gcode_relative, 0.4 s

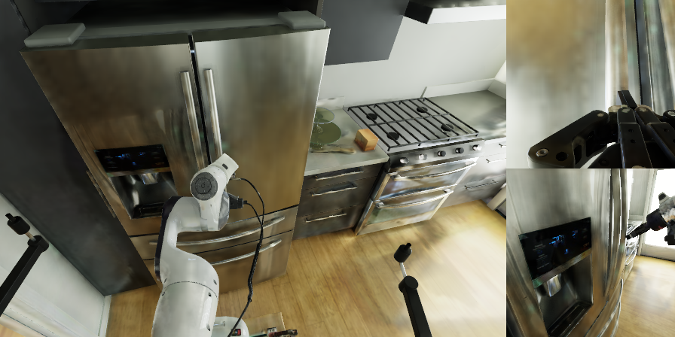R 489 -97 411, 77 -12 -62, 14 99 -2, 0. Camera -228 -106 1097, 72 -12 -68, -16 -99 0

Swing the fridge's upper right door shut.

G91 G1 X10.1 Y4.2 Z0.2 A0.0 B0.0 C0.1 S0.3
